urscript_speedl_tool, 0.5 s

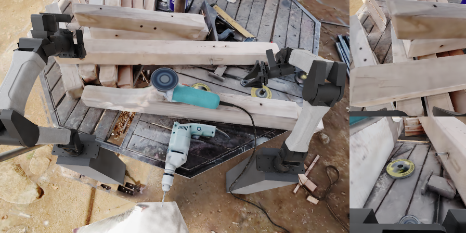R 351 853 556, -92 39 0, 1 5 100, 35. L -394 687 584, 4 67 74, 100 1 -6, 74. Camera 901, 1 91 41, 100 -1 0

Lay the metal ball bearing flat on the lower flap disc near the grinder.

speedl(in_tool([0.033, -0.031, 0.112, 0.20, 0.02, -0.07]), a=5) # right
rq_move(177) # right
speedl(in_tool([0.000, 0.000, 0.000, 0.00, 0.00, 0.00]), a=5) # left
rq_move(0) # left
